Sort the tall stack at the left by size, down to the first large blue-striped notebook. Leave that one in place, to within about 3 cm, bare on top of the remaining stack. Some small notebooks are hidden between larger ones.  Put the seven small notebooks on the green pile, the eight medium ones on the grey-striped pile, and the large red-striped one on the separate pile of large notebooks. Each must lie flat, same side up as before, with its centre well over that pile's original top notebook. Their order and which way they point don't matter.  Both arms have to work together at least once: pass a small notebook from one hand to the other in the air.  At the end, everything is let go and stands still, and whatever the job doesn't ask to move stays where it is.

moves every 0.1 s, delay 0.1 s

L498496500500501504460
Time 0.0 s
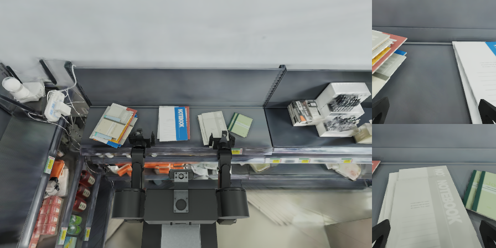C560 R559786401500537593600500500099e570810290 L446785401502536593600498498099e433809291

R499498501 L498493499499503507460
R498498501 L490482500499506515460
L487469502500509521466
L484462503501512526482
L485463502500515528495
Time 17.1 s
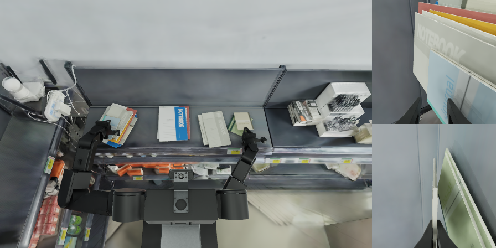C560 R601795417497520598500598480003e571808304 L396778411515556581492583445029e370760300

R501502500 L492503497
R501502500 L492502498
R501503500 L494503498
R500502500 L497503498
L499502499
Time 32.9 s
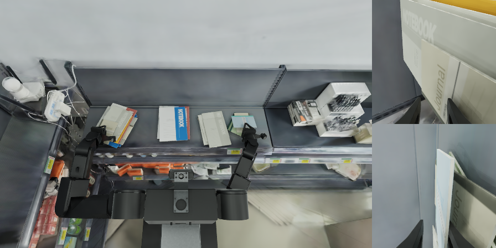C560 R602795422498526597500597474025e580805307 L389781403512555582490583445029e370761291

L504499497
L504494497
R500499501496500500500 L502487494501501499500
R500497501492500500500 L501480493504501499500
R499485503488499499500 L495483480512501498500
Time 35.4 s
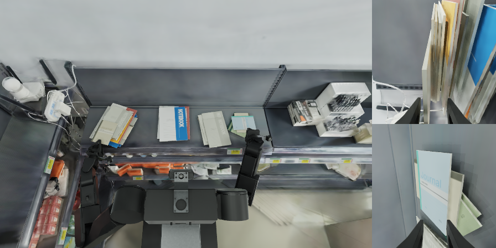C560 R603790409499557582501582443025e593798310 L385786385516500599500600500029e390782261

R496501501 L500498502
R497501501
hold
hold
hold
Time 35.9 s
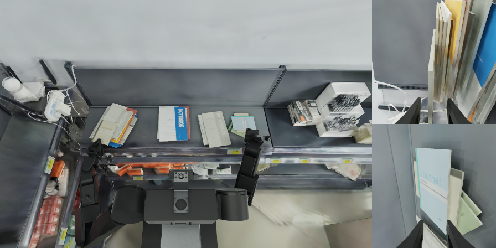C560 R602791410498557582500582443025e593799310 L385785386516499599500600501029e390783262

hold
L500500500500500500471
L500500500500500500471
L500500500500500500486
hold
hold
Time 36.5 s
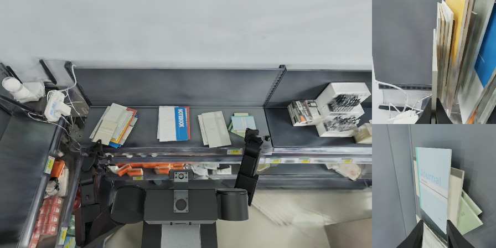C560 R602791410498557582500582443025e592799310 L385785386516499599500600501003e390783262

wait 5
R494497498502499500509 L500493498501500500498
R488494497504497500509 L500485496502500500498
R473486493508493500505 L511479491503501500498
R463483488511491501500 L522474487504503500498
R452479486513488502500 L544478480503506500498
R447477486514487502500 L559483477501506501498
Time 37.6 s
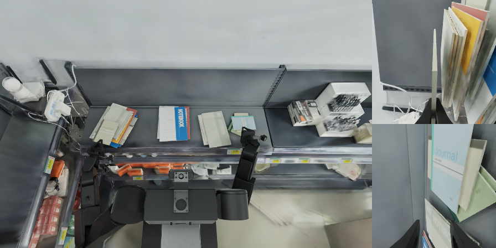C560 R591785407489546588505589455033e588802307 L389780384517498598501600502003e390782260

R445479487514486502500 L572487477500508500498
R440484488513484504500 L579489479501510500498
R437493490510482504500 L579489489501510500498
R437497492508480504500 L578491498501510499498
R437501494507480504500e477507493 L577489510502510499498
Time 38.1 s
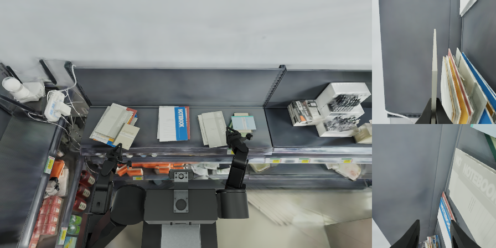C560 R564775402464523590509597479033e576807300 L421779378527502596499600498003e393784257

R438503495507480504500e475507496 L573484520504510498498
R436506496505481506500 L572484524504510498498
R439511496503481506500 L569488524503510498498
R439510496503480506500 L569488524503510498498
R438510497502481506500 L565492525502508499498
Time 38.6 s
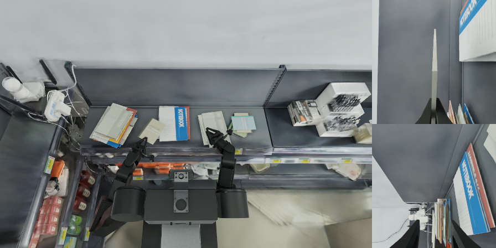C560 R534773400434505575505600498033e566810299 L455776389542501591498600499003e399794279

R441510499500485505500 L556494522501507498498
R443507501499488503500 L548496519500507498498
R447504503499491501500 L531497514501504499498
R451501506499493500500 L521497510
R460501510499496501500 L510498504
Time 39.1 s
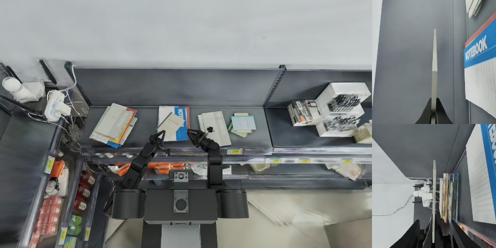C560 R507775399420500559500600500033e557810303 L477775398551501586499600500003e409800299

R468502514e499496521 L505497502
R477503514e507495520 L501495501
R481505510500496498500 L501496501
R494507507 L501495501
R498508503 L501495501
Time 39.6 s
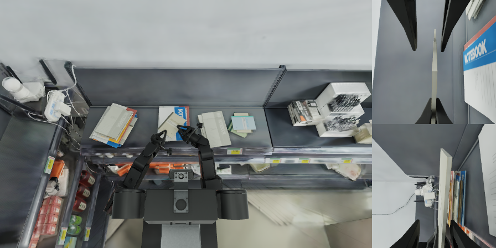C560 R494774404418498558498600501033e554809310 L479776399551501586499600500003e410801300

R500505501 L501496501
R500505501 L501497501
R500505501
R500505501
R501504501
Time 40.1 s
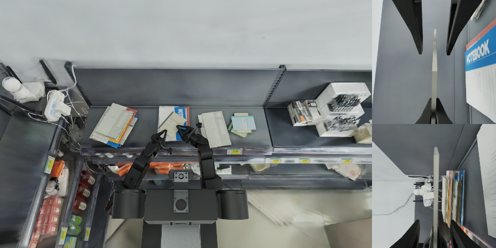C560 R494775404418499557499600500033e554809311 L479775399551500586500600500003e411801300

R502502501
hold
hold
hold
R500500500499500500467
R500500500500500500467
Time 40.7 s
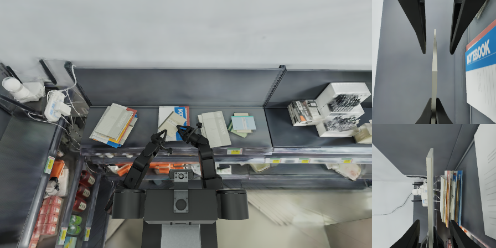C560 R494776404418500557500600500026e555809311 L479775399551500586500600501003e411801300

R500499500500500500481
hold
hold
hold
hold
